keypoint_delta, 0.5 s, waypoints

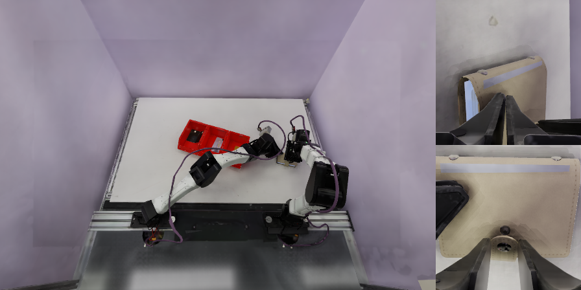R 377 923 472, 10 89 44, 97 0 -23, 19. L 345 934 517, 79 46 41, 55 -82 -14, 0. Camera 969, 0 86 52, 100 0 0

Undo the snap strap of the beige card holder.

R493504479490488527523487519 L495521497492516498490515497
